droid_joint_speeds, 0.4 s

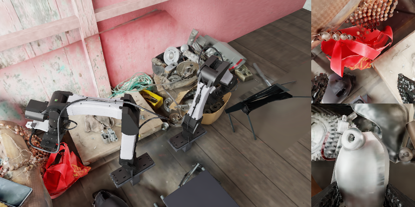R joints -78 106 55 -38 -28 -89, 140 -444 10, 46 8 -88, 19 -98 1, 50. L joints 56 81 88 -77 2 5, 171 413 254, 21 26 -94, 76 -65 -1, 93. Camera -499 377 1064, 56 -38 -74, -56 -83 0

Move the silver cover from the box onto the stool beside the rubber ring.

[0.05, -0.51, 0.34, -0.69, 0.04, 0.25, 0.90, 0.00, 0.00, 0.00, 0.00, 0.00, 0.00, 0.00]
